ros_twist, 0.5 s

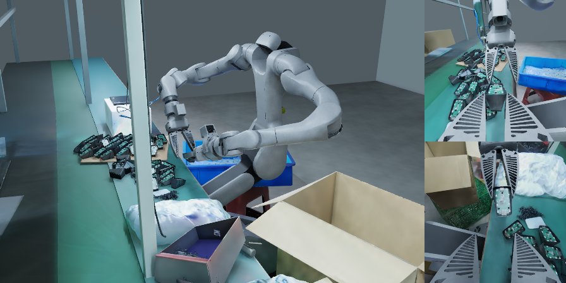R 377 -19 117, -6 64 -77, 99 10 1, 73. L 381 87 145, 15 -88 -45, -99 -14 -6, 39. Camera 883 1682 818, -33 -88 -34, -94 35 0

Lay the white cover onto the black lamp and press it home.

right_twist: {linear: {x: -0.002, y: 0.174, z: -0.005}, angular: {x: -0.16, y: 0.02, z: -0.31}}
right_gripper: {position: 0.074}
left_twist: {linear: {x: 0.015, y: 0.283, z: 0.004}, angular: {x: 0.02, y: -0.47, z: 1.18}}
left_gripper: {position: 0.000}
